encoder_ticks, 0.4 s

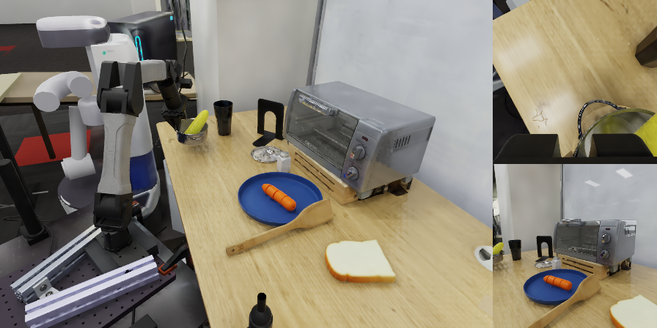R joints 35 120 109 -53 0 1, 386 270 75, 37 25 -90, 56 -83 0, 5. Camera -186 -650 562, 61 60 -52, 70 -71 0
2446,3410,3291,1441,2052,2061,5

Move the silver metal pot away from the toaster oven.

2451,3448,3251,1476,2053,2055,0
